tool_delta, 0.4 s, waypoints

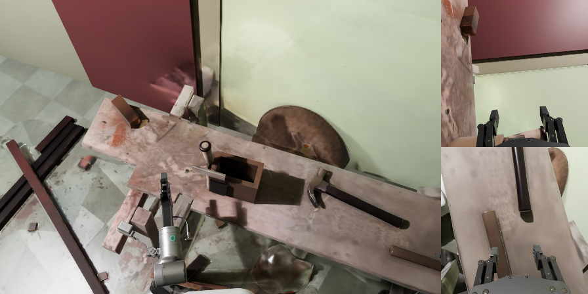R 618 1035 243, -36 80 47, 50 -26 83, 50. L -150 1004 421, -13 -1 99, 1 -100 -1, 61. Camera 1171, 1 88 47, 100 -1 0

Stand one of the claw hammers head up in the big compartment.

R450500485505489496499 L500501500500500500501
